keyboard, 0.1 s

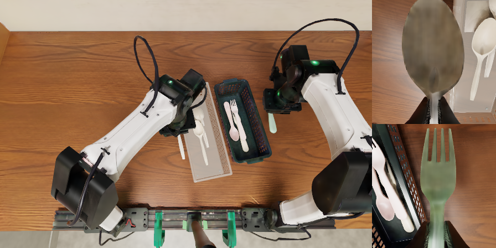R 280 656 276, 0 100 6, 100 1 -5, 14. L -23 659 204, 1 100 -2, 98 -1 20, 9. Camera 786, 0 95 33, 100 0 0

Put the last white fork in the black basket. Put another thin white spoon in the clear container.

R> a1 q1 x14 L> d3 x9
